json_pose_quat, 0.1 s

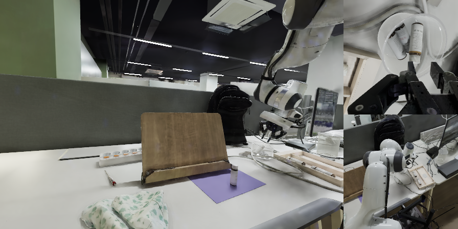R 567 -523 111, 40 -9 -91, 89 28 36, 30. Camera 51 311 305, 92 -39 -10, -38 -92 5
{"arm": {"position": [0.567, -0.523, 0.111], "rotation": [0.189, 0.592, 0.779, 0.086], "gripper": 0.030}}

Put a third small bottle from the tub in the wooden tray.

{"arm": {"position": [0.572, -0.533, 0.104], "rotation": [0.199, 0.610, 0.761, 0.095], "gripper": 0.029}}
